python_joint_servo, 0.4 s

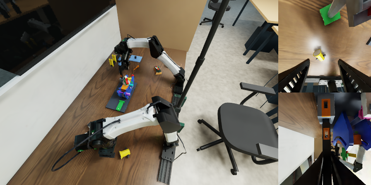R joints -4 143 131 -84 -61 81, 476 -135 138, -1 87 -49, -100 -1 -1, 16. L joints 28 104 86 -74 8 16, 301 390 126, 3 -12 -99, 22 -97 12, 69. Camera 117 508 782, 19 -59 -79, -95 -31 0
right.servo_j([-0.074, 2.503, 2.284, -1.473, -1.063, 1.415])
right.gripper.move(0.016)
left.servo_j([0.491, 1.823, 1.504, -1.284, 0.132, 0.274])
left.gripper.move(0.069)

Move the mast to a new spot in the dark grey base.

right.servo_j([-0.074, 2.498, 2.262, -1.460, -1.068, 1.414])
right.gripper.move(0.000)
left.servo_j([0.546, 1.837, 1.389, -1.229, 0.049, -0.014])
left.gripper.move(0.070)
